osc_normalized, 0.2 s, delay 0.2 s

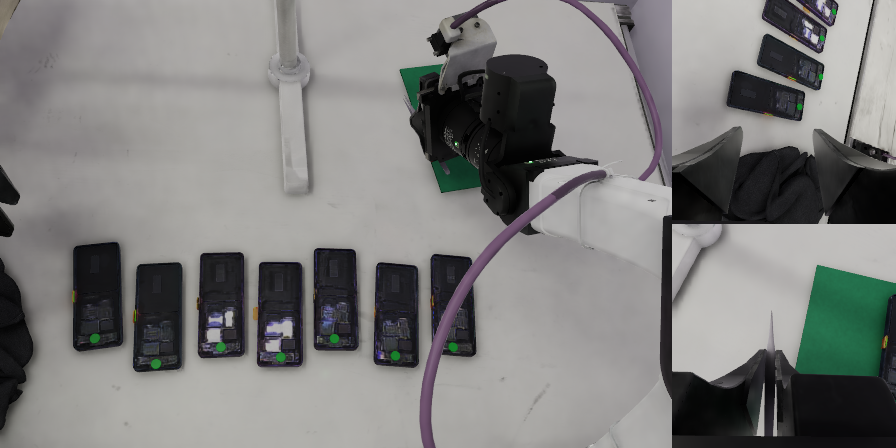R 462 -185 84, 81 34 -48, 40 -91 4, 8. L 293 261 141, -6 -86 -51, -81 -26 53, 60. Camera -2 4 722, 44 -11 -89, -2 -99 11

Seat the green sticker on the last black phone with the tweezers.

[0.094, -0.106, -0.035, 0.008, -0.008, -0.051, 1.00, 0.000, 0.000, 0.000, 0.000, 0.000, 0.000, -0.39]
